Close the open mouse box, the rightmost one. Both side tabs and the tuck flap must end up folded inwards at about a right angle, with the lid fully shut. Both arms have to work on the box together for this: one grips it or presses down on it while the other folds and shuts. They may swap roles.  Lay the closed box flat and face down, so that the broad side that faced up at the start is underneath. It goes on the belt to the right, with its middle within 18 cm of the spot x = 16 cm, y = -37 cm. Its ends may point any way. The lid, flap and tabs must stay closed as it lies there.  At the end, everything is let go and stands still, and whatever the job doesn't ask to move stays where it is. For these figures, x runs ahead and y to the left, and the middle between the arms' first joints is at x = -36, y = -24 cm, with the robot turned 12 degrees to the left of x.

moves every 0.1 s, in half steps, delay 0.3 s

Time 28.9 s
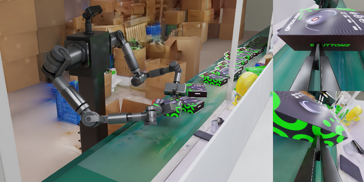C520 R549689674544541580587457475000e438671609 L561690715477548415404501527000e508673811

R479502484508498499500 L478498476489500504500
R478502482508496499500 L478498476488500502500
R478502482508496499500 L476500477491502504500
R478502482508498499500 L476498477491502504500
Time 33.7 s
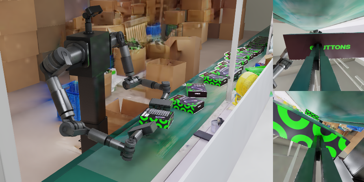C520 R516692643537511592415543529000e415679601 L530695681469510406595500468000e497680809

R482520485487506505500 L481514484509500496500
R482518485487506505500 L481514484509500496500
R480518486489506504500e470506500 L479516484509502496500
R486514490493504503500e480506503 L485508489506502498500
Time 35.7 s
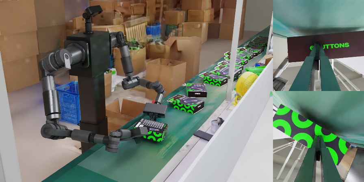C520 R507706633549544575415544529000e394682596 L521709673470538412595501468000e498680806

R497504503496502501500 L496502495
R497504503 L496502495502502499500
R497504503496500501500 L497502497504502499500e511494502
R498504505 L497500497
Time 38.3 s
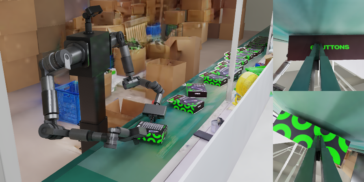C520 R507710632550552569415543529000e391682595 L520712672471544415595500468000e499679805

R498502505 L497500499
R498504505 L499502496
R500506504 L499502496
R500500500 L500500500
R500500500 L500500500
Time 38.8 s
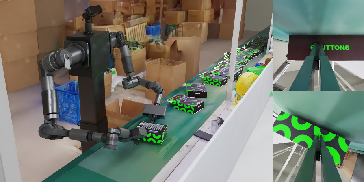C520 R506711632550552569415543529000e391682595 L520713672471544415595500468000e499679805

R498502501 L500500500
R497502499 L501498502
R497500499 L501498504
hold
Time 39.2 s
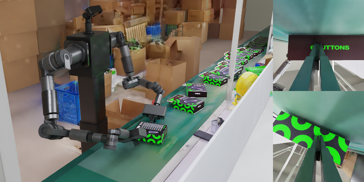C520 R506712632550552570415543529000e391682595 L520713672471543414595500468000e499679805

hold
hold
R496498489500500500540 L502498512500500500540
R494498479500500500540 L507498523500500500540
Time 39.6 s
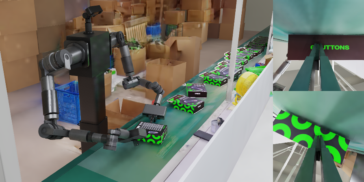C520 R506711632550551570414543529000e391682595 L520713672471543414595501468000e499679806

R489480464498500501540 L513480536500500500540
R485462454498500501540 L517464545502500499540
R487440454499502498528 L517442545502500499528
R489424459499502498507 L515426539499500498507
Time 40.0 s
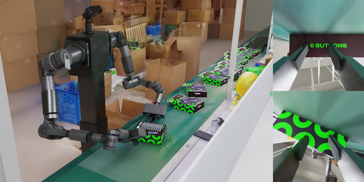C520 R504709628548551571414542528062e390680592 L521709677471543414595501468063e501679810

R494434472 L511436524e506496515
R497446482 L507448514e503498503
R499472492 L504470505
R500492496 L501492502
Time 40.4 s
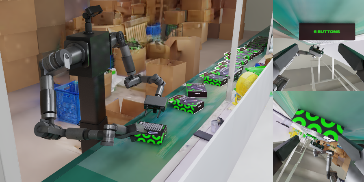C520 R502696622549551570414543529079e389678588 L523697684471543415595500467080e503678815

hold
hold
hold
hold
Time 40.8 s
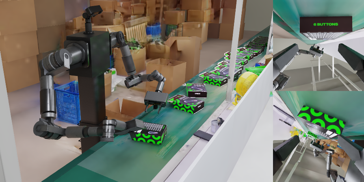C520 R502693621549551570415543529079e390676586 L523693684471543414595500468080e503678815

hold
hold
hold
hold
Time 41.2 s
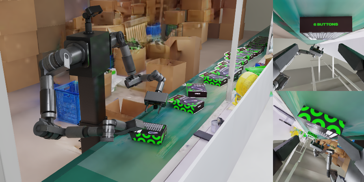C520 R502693621550551570415543529079e390676586 L523693684471543414595500468080e503678815

hold
hold
hold
hold
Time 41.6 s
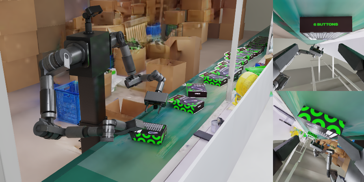C520 R502693621550551570415543529079e390676586 L523693684471543414595500468080e503678815

done
